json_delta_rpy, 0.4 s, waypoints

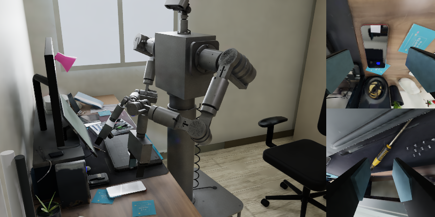R 422 -206 53, 46 -29 -84, 55 84 1, 34. L 407 237 105, 16 -1 -99, 9 100 0, 81. Base. Camera 854 1207 766, -48 -81 -34, -86 51 0

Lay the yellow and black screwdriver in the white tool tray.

{"right": {"position": {"x": 6.3, "y": 11.8, "z": -20.6}, "rotation": {"roll": -0.9, "pitch": -1.2, "yaw": -4.3}, "grip": 0.41}, "left": {"position": {"x": 0.1, "y": 0.2, "z": -0.3}, "rotation": {"roll": 0.0, "pitch": 0.0, "yaw": 0.1}}, "base": {"forward": -0.1, "left": 0.0, "turn_left": 0.0}}
